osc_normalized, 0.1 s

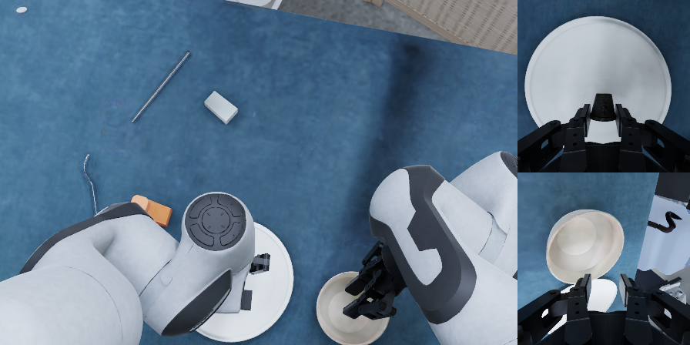R 374 -129 118, -48 37 -79, -87 -8 49, 34. L 369 73 58, -1 0 -100, -21 98 0, 29. Camera 233 -22 1090, 28 9 -96, 30 -95 0

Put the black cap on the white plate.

[-0.022, -0.043, 0.000, 0.064, -0.073, 0.050, 0.19, -0.006, 0.003, -0.065, 0.000, 0.000, 0.000, 0.99]
